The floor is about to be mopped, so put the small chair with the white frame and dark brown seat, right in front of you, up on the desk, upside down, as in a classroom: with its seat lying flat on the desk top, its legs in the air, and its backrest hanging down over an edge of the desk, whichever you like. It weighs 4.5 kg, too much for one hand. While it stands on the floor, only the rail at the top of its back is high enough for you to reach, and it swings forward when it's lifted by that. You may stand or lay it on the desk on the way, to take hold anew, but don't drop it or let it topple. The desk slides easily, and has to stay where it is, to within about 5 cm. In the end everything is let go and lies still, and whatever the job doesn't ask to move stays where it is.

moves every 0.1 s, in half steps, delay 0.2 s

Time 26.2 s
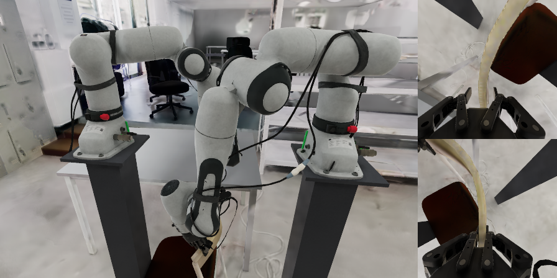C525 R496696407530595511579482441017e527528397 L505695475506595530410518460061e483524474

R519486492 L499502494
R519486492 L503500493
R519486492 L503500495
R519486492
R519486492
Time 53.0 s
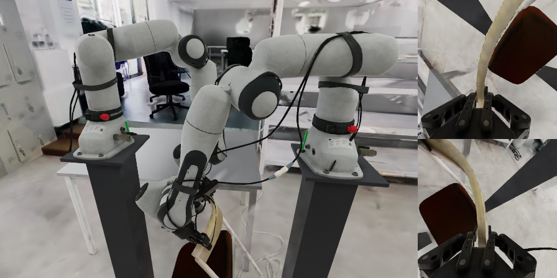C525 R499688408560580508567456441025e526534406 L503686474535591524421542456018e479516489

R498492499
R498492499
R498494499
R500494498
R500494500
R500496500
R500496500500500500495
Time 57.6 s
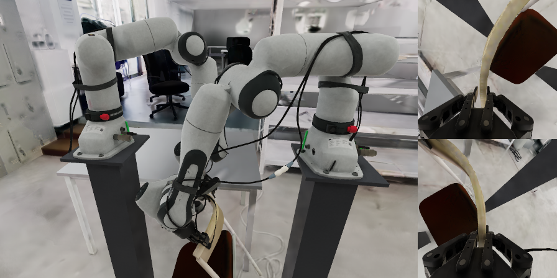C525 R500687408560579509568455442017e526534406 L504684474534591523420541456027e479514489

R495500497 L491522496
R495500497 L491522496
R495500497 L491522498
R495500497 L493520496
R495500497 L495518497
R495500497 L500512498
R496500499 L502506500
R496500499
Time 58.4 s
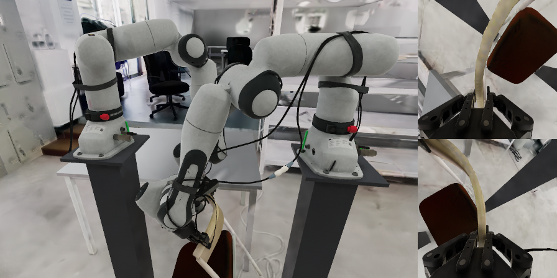C525 R500687408560579509568455442017e526533406 L503686474534591524420541457027e479515489

R496500499
R496500499 L500496498
R496500499 L500496498
L500496498
L500496498
L500496498
L500496498
L500496500
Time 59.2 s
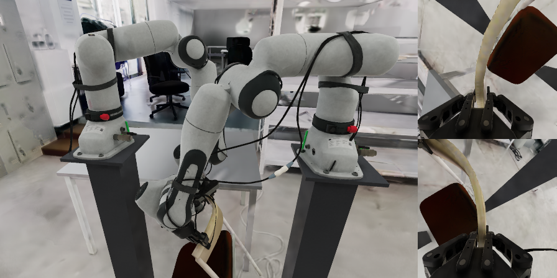C525 R499687407559580508568455442017e526534406 L503687474534591523420541456027e479516488

L500496500
L500496500
L500496502
L500496502
L500494502503496495500
L500494502506494492500
L500494502506494492473
L498494499504494493473
L496496499501494496475
L498494500501494496482
R504498501 L499494502501496496482
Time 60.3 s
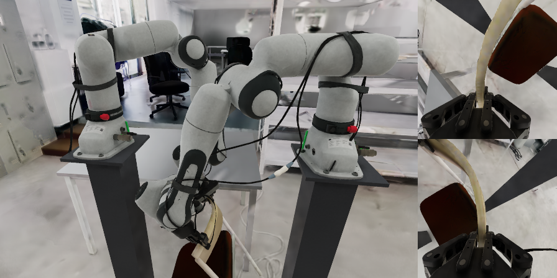C525 R499687407559580508568455442017e526534406 L503687474535590525421543457018e479516488

R505498503 L500494502501496496482
R505498503 L502494501
R505498505 L505494503
R505498505 L507494503
R503498505 L507494504
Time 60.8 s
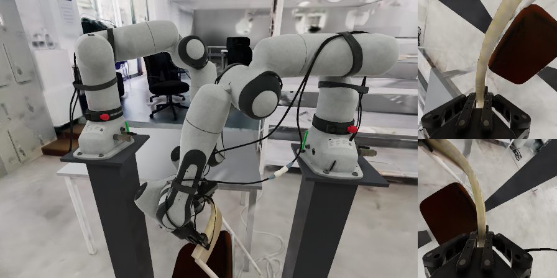C525 R499687407560580508568455442017e526534406 L502687473536589526422544455018e479517488

R503498505 L507494504
R503498505 L507494504
R503498505 L507494504
R503498505 L507494504
R503498505 L507494503
R503498505 L507494503
R503498505 L507494503
R503498503 L504494501
L502496500
L500496498
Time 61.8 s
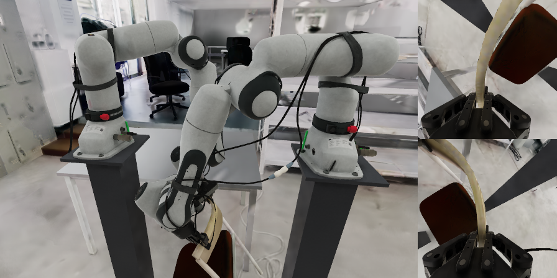C525 R499687407560579508567454442017e526534406 L503687474537589527423545455018e479517488

L500496498
L500496498
L500496498
L500496498
L500496498
L500496498
L500496498
L500496498
L500496498
L500496498
L500496498
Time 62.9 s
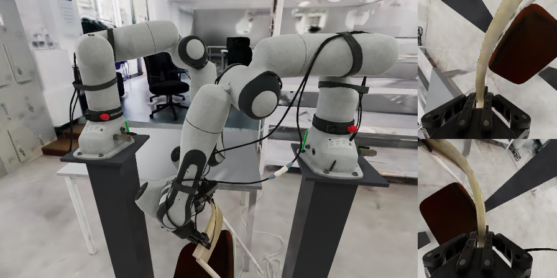C525 R500687408560579508567454442017e526534406 L503687474537589527423545455018e479516488

R496484499501500498490 L508482500
R496468499501500496490 L517470502501502498490
R488432476 L516438482
R481398453501498494490 L516410461503500497490
R480382431499496496490 L505396441504498499490
R481376418500492500490 L494394430506494501490
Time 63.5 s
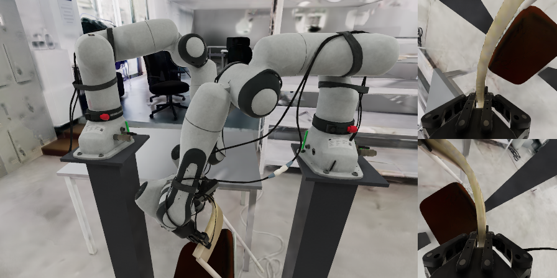C525 R499684406561579508567455441017e526531405 L504683473537589525422545456018e479512487

R483382418499488502490 L484400430507488503490
R500500500500500500490 L500500500500500500490
R500500500 L500500500500500500490
R501514512 L506522519
R501524520 L510526526
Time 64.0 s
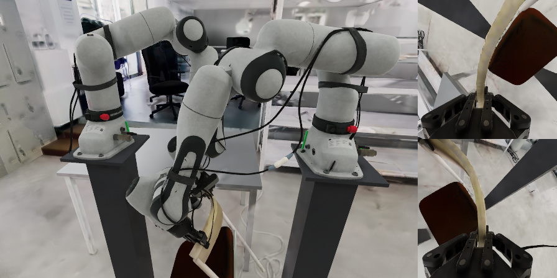C525 R498674397561579509568455442017e525522401 L502672464537590524421544457018e480503484

R499522515 L513532530
R498520509 L515538529
R495514503 L515542529
R491510496 L513546530
R487514499 L510542526
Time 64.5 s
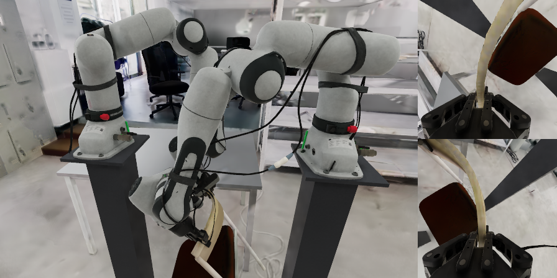C525 R500676401561578510567455440017e525523402 L504674467537589525422545457018e480504485

R484518504 L505536523
R484524510 L505530521
R483528514 L505526521
R482534521 L508530527
R483530516 L513534528
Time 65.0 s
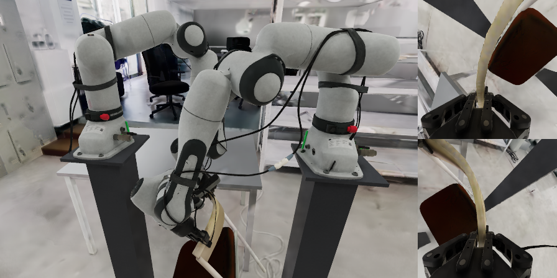C525 R500678402561578509566455440017e525525402 L504676468537590525422544456018e480507486

R484524512e502534516 L514530524
R484518504 L512524516e497526513
R483512498 L509518510e496520511
R481508496 L508514506
R480506494 L508512506
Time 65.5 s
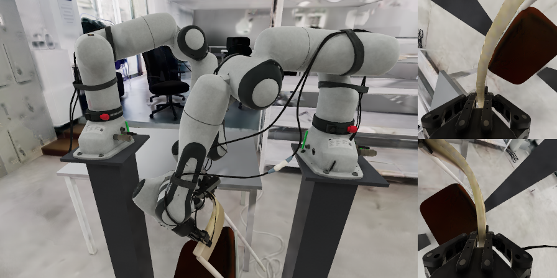C525 R500681405562578509566455439017e525528404 L505679471537589526422545457018e480509487

R482506494 L508512506
R485504495 L510510506
R487502495 L512506506
R488500494 L512502506
R490498492 L512498506
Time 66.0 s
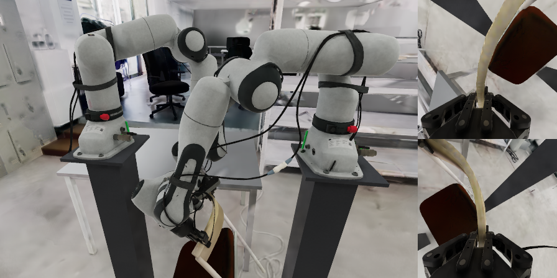C525 R499682405562578509566454440017e525529405 L504681471536590525421544457018e479511488

R490496492 L509496504
R490496492 L507496504
R490496492 L505496505
R492498494 L505496505
R495498495 L504496507
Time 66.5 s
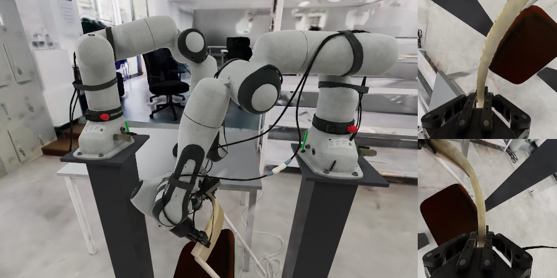C525 R499682405562578508566454441017e525530405 L505681471536590525421544457018e479511488

R497498495 L504496507
R499498496 L504496509
R501498496 L504496509
R501498496 L502496510
R501498496 L502496510
R501498496 L502496510
R501498496 L502496510
R501498496 L502496510
R501498496 L502496510
R501498496 L502496510
R498488484 L498486499
R496478474499500504490 L492476485
R496462456 L485458469502496501490
R494446440499498504490 L475440452502494501490
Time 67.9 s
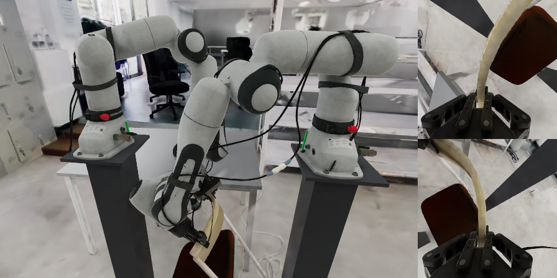C525 R498682404562578508566454441017e525529404 L505681470537590525421544457018e479511488

R498432429501494506490 L464422443503490503490
R504420427501492506490 L459408440503488503490
R510416430503490505490 L456402442503486503490
R516416435503490505490 L455398447504484501490
R522420444503488505490 L450400452504480501490
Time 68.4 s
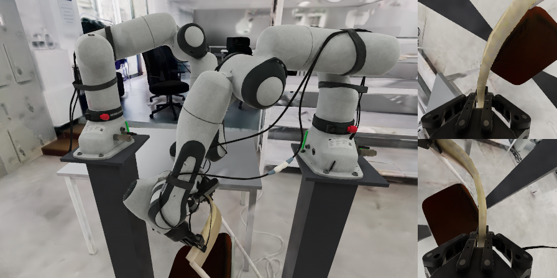C525 R495674393559580510571455446017e526524399 L501675459533591525422541452018e480506486

R525424449503484505490 L445402457506478501490
R527428455503482503490 L440404461506474501490
R525432459503480503490 L434408462506472501490
R524434464503478503490 L428412463506470501490
R522434464503476503490 L424414462506468499490
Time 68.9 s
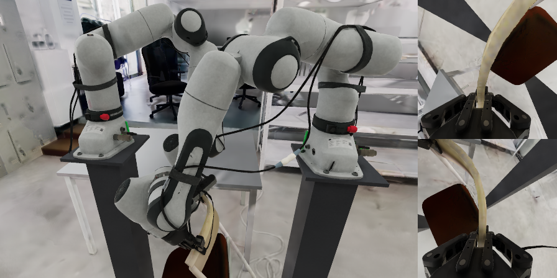C525 R495663382556581517577456454017e529513391 L494663448528592529427540444018e480497481

R523434466502472501490 L419414459506466499490
R523432468502470501490 L416414458504466499490
R524430472502468501490 L413412454504464499490
R523430474501466504490 L413412452504462501490
R526428480501464504490 L411408451504460501490
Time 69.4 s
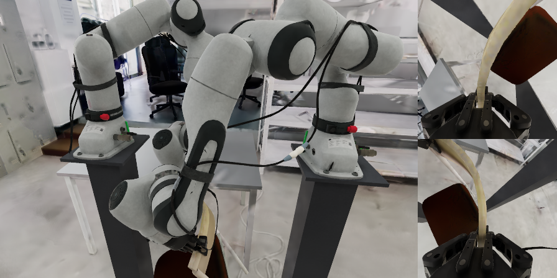C525 R496654374552581527584457469017e533505385 L482653439522592534439540432018e480491477

R527426483501462504490 L411408451504458499490
R529424493500462502490 L413406452506456499490
R529422500500462502490 L415406452505454497490
R533420509500460502490 L422404456505454497490
R535420517501460504490 L427404459505454497490
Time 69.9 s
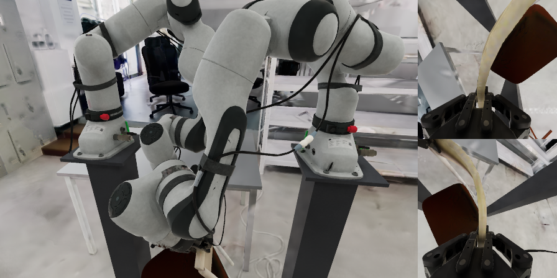C525 R499643369544581538590457489017e538495380 L469642429511592538456539419018e479485473

R540416530501460504490 L437400467505454497490
R544412539499460504490 L444396472503454497490
R549412550499460504490 L457396481503456497490
R550412558499462506490 L464398488503458497490
R554416565497464507490 L476402493503460497490
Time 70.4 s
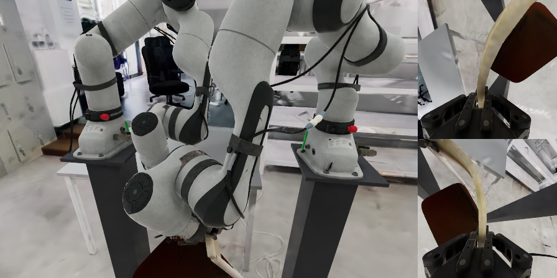C525 R504630371534580549589456511017e544482378 L461630422501591541477540411018e477478471

R555420567497464505490 L483406496501462498490
R557424569497466505490 L489412496501462498490
R559428568497466505490 L494416493501464498490
R560432566495464505490 L499422488501462498490e449436510
R562438566495464505490e564404553 L502428483501462498490
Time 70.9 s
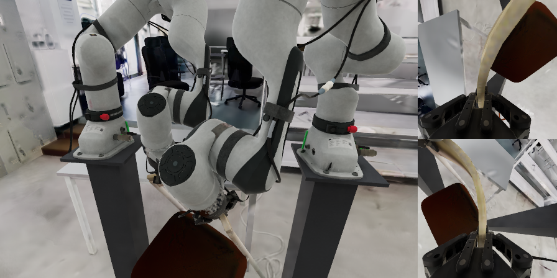C525 R512619382524580555585455527017e553466382 L460617423492590542495542409018e470469475

R564444563493460506490e564408557 L506434474501458498490
R567448560493460504490 L511440467499458496490
R568450556491458504490 L518442453499454496490
R567452550491458504490 L522444444499454496490
R556460530489466505490 L520452444498464499490
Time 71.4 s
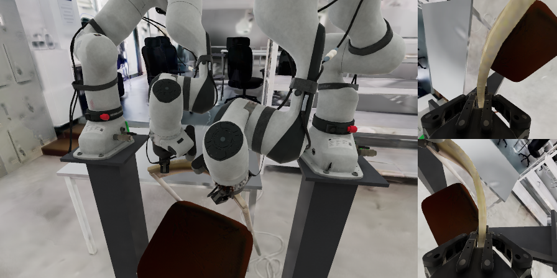C525 R521611396512578561577454545017e560454388 L461610424483590541515543411018e465462479

R548450522489470505490 L519440440498468499490
R543440517489470505490e568432573 L518426436498468499490
R531428511489474507490e572430582 L510414438500472498490
R526420506489478505490 L512406444500476498490
R522436499489486505490 L512422452500482498490
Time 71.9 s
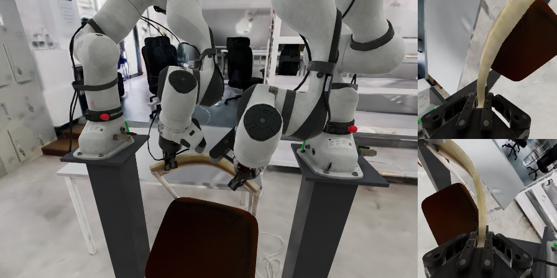C525 R528604404501579562567453558017e568446395 L463603420475590537531543415018e462460481

R519452495491490504490 L509440459500488498490
R515470492493492504490 L507458461500490498490
R511480493493492504490 L504466462498492499490
R508484492495492503490 L499468461498492500490
R508486490493492504490 L499468459498492500490
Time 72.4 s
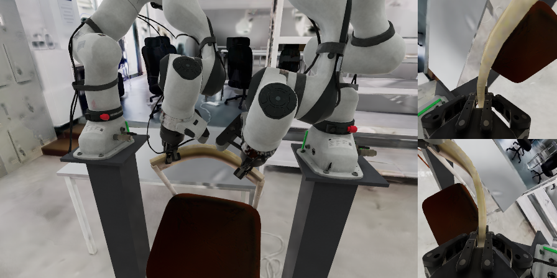C525 R530598405499580560565455561017e573440402 L465598419475590536535543417018e458457481

R507486488493494504490 L499468459498494500490
R507488488493496504490 L501470461
R508492490495498503490 L500474465
R506498492 L500480473
R500500500500500500490 L500500500500500500490
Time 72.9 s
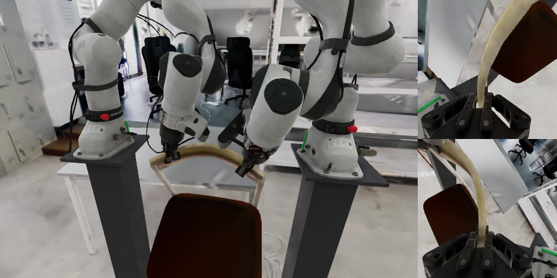C525 R530596404495580559563456564017e575439404 L465596417475590535538542418018e458456481

R500500500 L500500500
R498510499 L499510502
R497510497 L497520503
R494520493 L495530503
R493530489 L494528501
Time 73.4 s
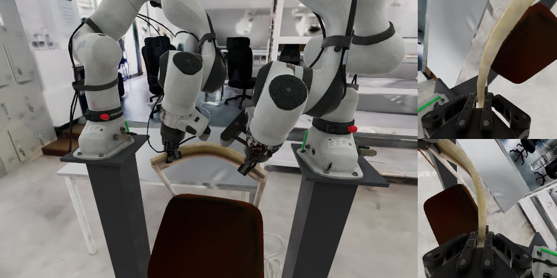C525 R531596404495581559563457565017e576438405 L466596417476590535538542418018e458456481

R489538486 L492522500
R486546483 L489516496
R485552479 L487522497
R484558475 L487530497
R483564473 L489538498
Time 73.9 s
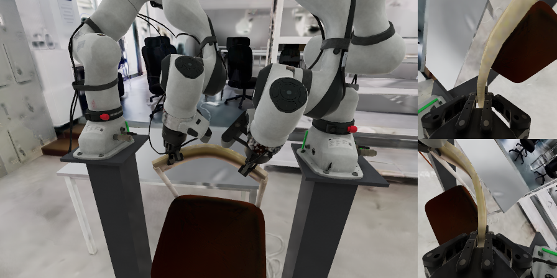C525 R532598405495581559564457564017e575439404 L467598418476591535539542418018e459457480

R483568473 L489542498
R483568473 L487542499
R483570471 L487544499
R483560471500494498490e456544444 L487536497
R483550473500494498490 L487528497
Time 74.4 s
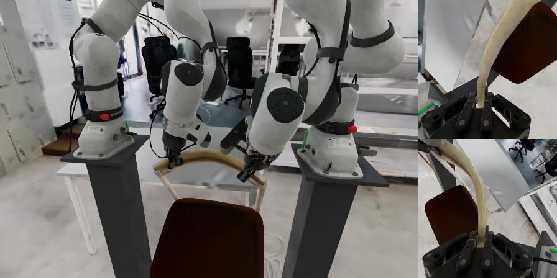C525 R531603404496581559565457563017e571442400 L467603419477591535537542417018e461458478

R484542475500494498490 L487520495
R484536475500494498490 L487514497
R486534476500494498490 L489514496
R487534478500494498490 L489512498
R487534478500494498490 L489512498
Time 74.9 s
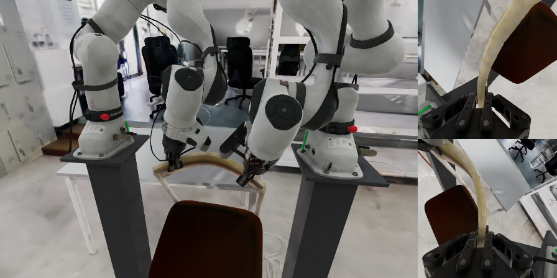C525 R531605404496581559565458563017e570442399 L467605419476591535536542417018e462459478

R486518475500494498490 L488498493
R485502473500494498490 L486484485
R486476464500494500490 L485460473
R484450458500494500490 L483438461
R484426450500494500490 L482418449499496502490
R488410447 L485408444
R492402448 L489404443
R497400449501498498490 L491404445
R498398455 L494404448
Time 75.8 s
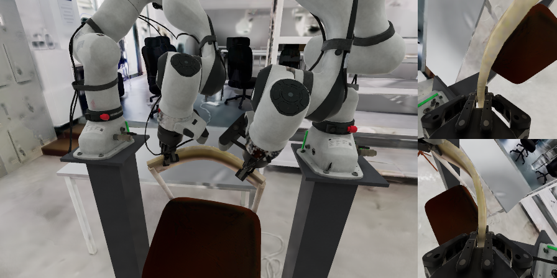C525 R528594398493581558565460565017e577438404 L464593411475591534538541417018e459456479

R499398459501498498490 L495402450
R499396467 L494400458499498504490
R500392473501500498490 L494398464497498507490e485498526
R500390484 L495394477496498509490e485506542
R502390491 L496392484494496510490
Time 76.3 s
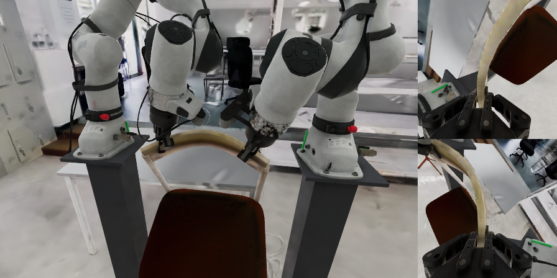C525 R528577394491581558564460565017e587433413 L463577405478591536539542418018e452451479

R500500500500500500490 L500500500500500500490
R500500500 L500500500500500500490
R497500488 L498500492
R495506479 L494506483
R493516471 L493514477495502505490
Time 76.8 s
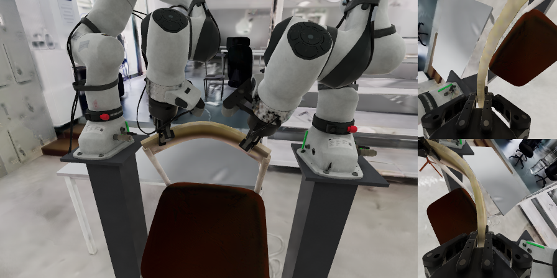C525 R529574398490580559565461565017e592432418 L464575408481590539540543419018e449448479

R490524467 L492522473495502505490
R490532465 L490520474495502505490
R486538464 L488514476495502505490
R485540462 L486506476497502507490
R483544463 L486510476497500507490
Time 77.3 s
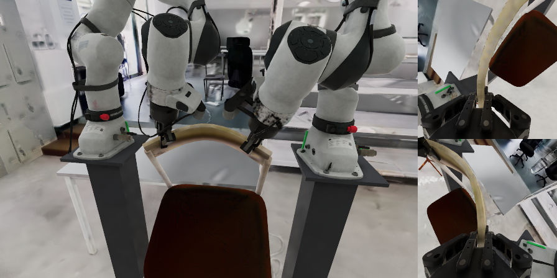C525 R530577398490581558564461566017e590432417 L465578408482591538541542419018e449447477

R485548462 L486518476497500505490
R487552460 L488524474497500505490
R486554458 L489530472
R486556458 L487530472
R487546460e452524441 L488522474e535524490
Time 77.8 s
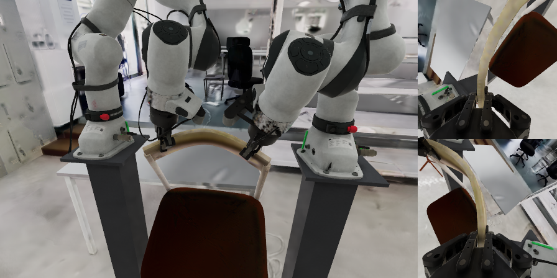C525 R529581397489581558565462566017e587433413 L465581407482591538540542418018e451448475

R488536464 L488510476
R488528466 L489502478
R488524468 L491498478
R490522467 L491498478
R491522469 L491498478
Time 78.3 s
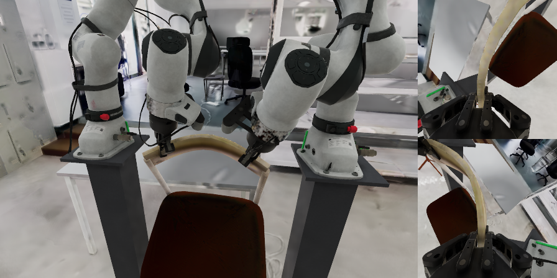C525 R529584396490581558565462565017e584434410 L464584407482591538539542418018e452449473

R481510463 L483486473
R474496457 L476472467
R467480448 L468456458
R461464439 L464440451497498505490
R462452435 L463430447497498507490
R466442434 L467424446496496507490
R471436439 L472420449496496507490
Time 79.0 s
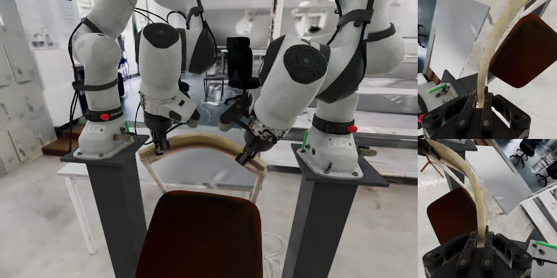C525 R525581393488580558566462565017e585434410 L460580403483591539539542418018e451448473

R479430443 L479416452496494507490
R485426454 L483412463496494507490
R487422462 L487408470496494509490
R490420474 L490406482496494509490
R492418483 L492404492494494510490
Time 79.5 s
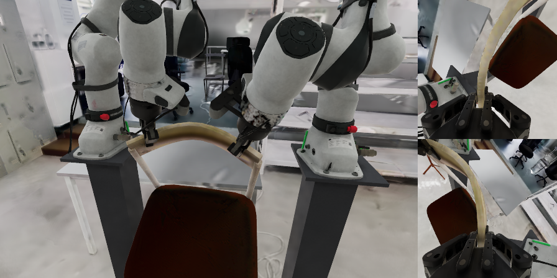C525 R521571389488580558566462565017e588433413 L456569400485591540539542418018e448446474

R494416493 L493402504493494512490e513540583
R493414504 L493400512491494512490e516548597
R493414514495500497490 L493398522489494515490
R493414522 L492398528487492515490
R495412530493498497490 L492396537485492516490
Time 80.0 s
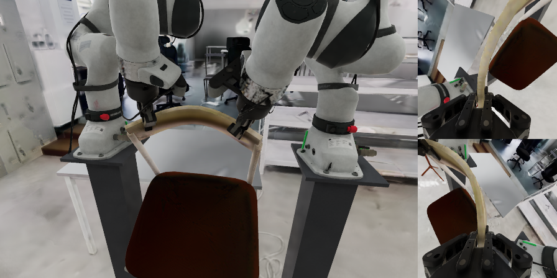C525 R521559394489579560566460564017e595431421 L456558405488589544540545420018e443445481

R496408536e569500560 L493396541483494516490
R498406544e574504561 L494394546483494516490
R497404550 L496392552483496516490
R498402554 L497392560483496514490
R500500500500500500490 L500500500500500500490
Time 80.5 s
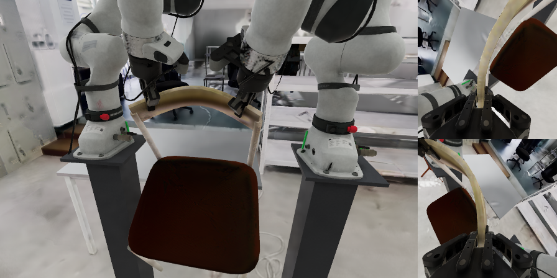C525 R522548405489580559566462565017e605431431 L458547415487589544540546421018e439448493

R500500500500500500490 L500500500
R498516476 L500516475
R491512459 L492506465497500505490
R481504445 L483492455494498510490
R475504436 L478488448493498512490
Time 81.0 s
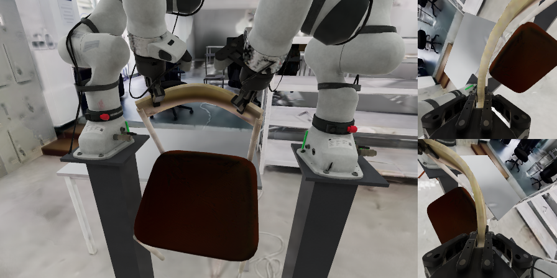C525 R525551411489580560566460564017e609431434 L460550421491587548542547422018e437449496

R474504430 L477488444491498514490
R473506426 L478482450491496514490
R475506426 L478476458491494514490
R474506424 L478476458491494514490
R474506422 L479478454491494514490
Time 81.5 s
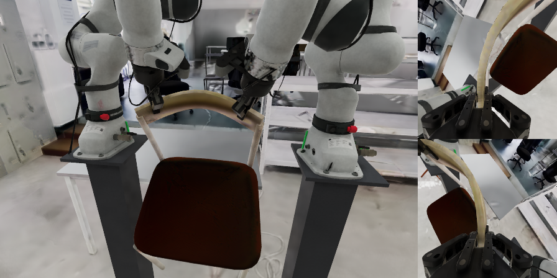C525 R524554408488580558566462565017e607431432 L460553417493587548541547422018e437446490

R475510418 L478482450491492514490
R476512415 L479486443491492514490
R476512413 L480480449491492514490
R478506421 L483474455491492514490e520506489
R479500427 L485468462493492514490e518510500
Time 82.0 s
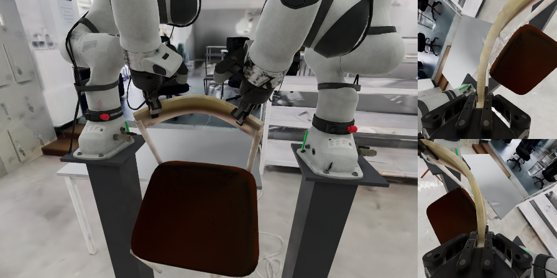C525 R523558404488580559566462565017e603431429 L459556414493587548540547421018e438444486

R483496434 L486466466493490514490
R484494438 L489464470493492514490
R486494438 L489462472491492514490
R486494438 L489462472491492514490
R484494438 L489462472491492514490
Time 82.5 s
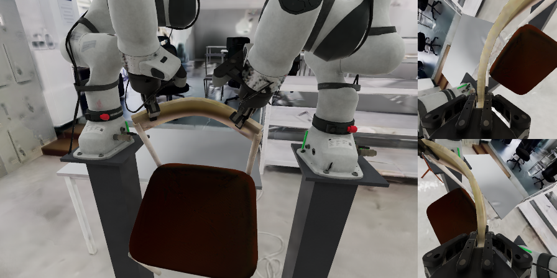C525 R523558403488580559566462565017e601431427 L458557413493587548540547421018e437443484

R486494438 L489462472491492514490
R486494438 L489462472491492514490
R486494438 L489462472491492514490
R486494440 L489462472491492514490
R484494440 L489462472491492514490
R485476446 L491448478491492514490
R485456454 L490432482491492514490
R486430468 L492408492491492512490
R490404482 L495386503491492512490
R494378501 L498364519491492512490
R499362515 L502352528489492513490
R502352528495502497490 L506346542485492514490
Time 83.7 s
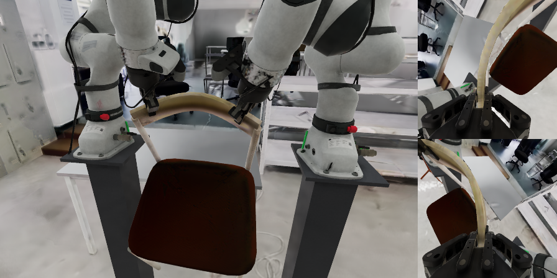C525 R522552405488578561566461564017e605431430 L458550415493586551540549423018e435444487

R503348540493504497490 L508346552483494514490e510582623
R504348554491504498490 L509348566483494514490e507588626
R505350567492504500490 L510352578481494515490
R506352581492504500490 L513358591480494513490
R507352593494502499490 L514362604482494512490
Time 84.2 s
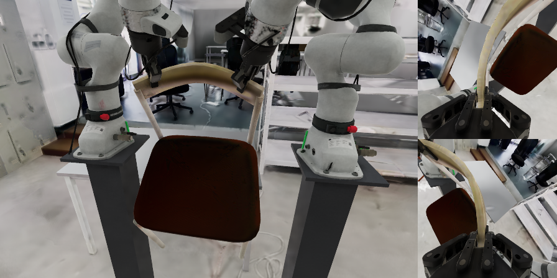C525 R524531417489578561566460564017e620435444 L460530425492585552541550424018e431449499

R509354601 L516366615484496510490
R510356604 L518368623486498509490
R511358608 L520372629485498508490
R511358610 L519374633485500508490
R510358615 L519378637485500506490
